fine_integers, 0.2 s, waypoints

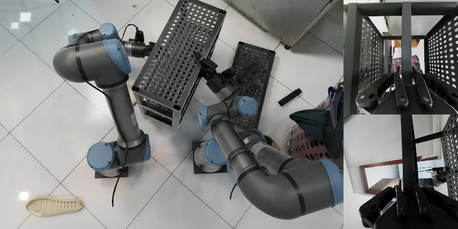R 384 -166 375, 71 62 34, 17 31 -93, 29. L 509 -54 195, -15 -99 0, 0 0 100, 36. Camera -123 -33 1273, 28 -3 -96, -4 -100 1
38375,-16578,37466,-11044,5890,-6318,2874,50945,-5379,19528,15671,-1173,-1175,3604

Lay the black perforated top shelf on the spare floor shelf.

38353,-16573,38152,-10983,5714,-6423,0,50977,-5344,19434,15671,-1164,-1176,0
